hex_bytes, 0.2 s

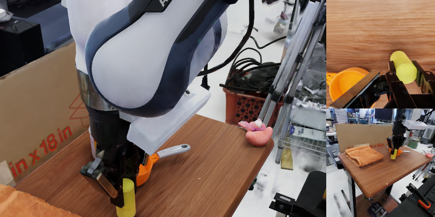R -59 435 453, 2 100 -1, -53 0 -85, 30. Camera 491, 0 53 85, 100 0 0

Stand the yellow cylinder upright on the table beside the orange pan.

80380382D800800800FFF
